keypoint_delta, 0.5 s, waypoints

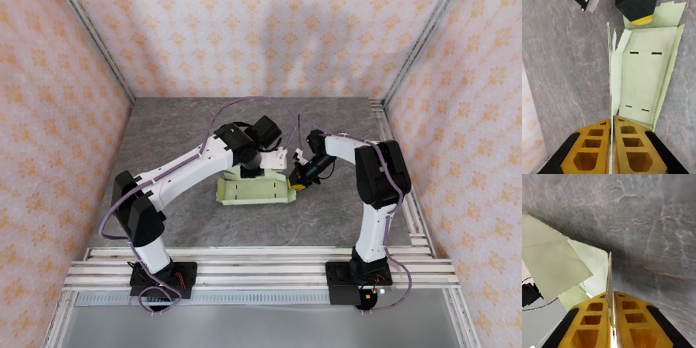R 114 817 406, -59 77 -26, 79 61 0, 1. L -16 669 409, 12 92 37, 4 37 -93, 1. Camera 851, 0 87 49, 100 0 0

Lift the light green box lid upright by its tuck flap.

R501501499506504498499499498 L501498500501498505501501496
